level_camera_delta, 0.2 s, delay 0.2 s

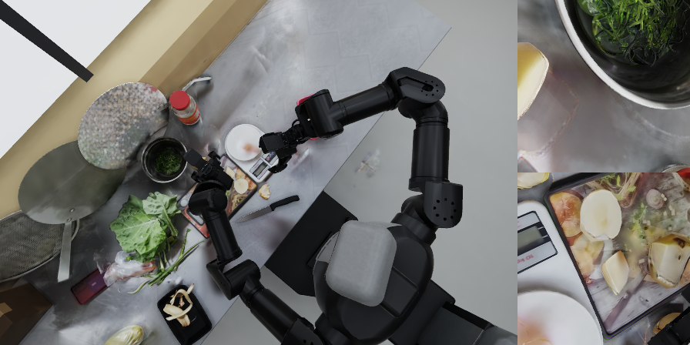R 18 1066 189, -49 85 -19, -36 0 93, 88. L -238 1155 186, -42 83 36, 64 -1 77, 81. Camera 1191, 0 99 13, 100 0 0

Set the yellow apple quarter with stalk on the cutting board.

R500500500500500500501 L491513503499500501499
